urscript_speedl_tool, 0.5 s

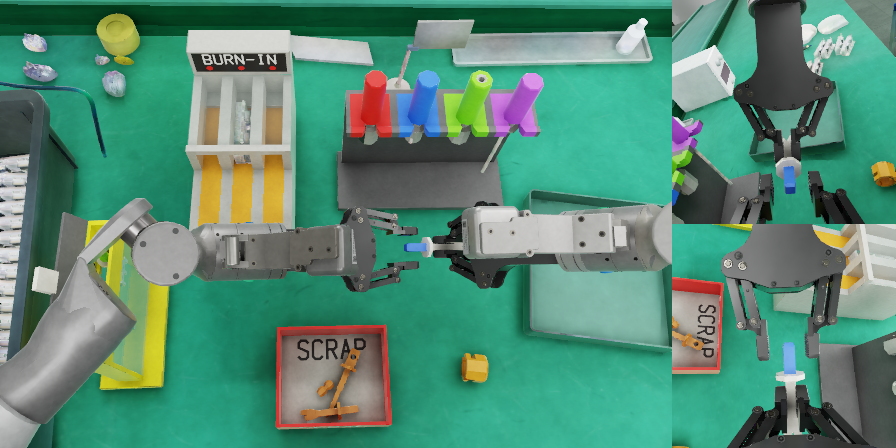R 132 602 218, -68 70 21, -3 -31 95, 8. L 91 594 214, 95 28 13, 3 31 -95, 30. Camera 838, 2 93 38, 100 -2 0

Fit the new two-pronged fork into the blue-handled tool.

speedl(in_tool([-0.044, -0.001, -0.041, 0.00, 0.00, 0.00]), a=5) # right
rq_move(255) # right
speedl(in_tool([-0.032, -0.048, -0.104, -0.08, -0.41, 0.69]), a=5) # left
rq_move(151) # left
